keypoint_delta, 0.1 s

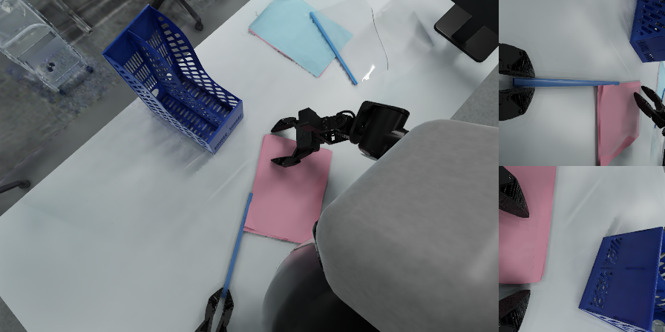R 65 856 259, -77 64 -1, 3 5 100, 92. L -71 843 -177, 22 57 79, 96 0 -26, 12. Camera 860, 0 98 22, 100 0 0

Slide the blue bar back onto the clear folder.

R500500500501500504500500495 L503501503486500503509499496
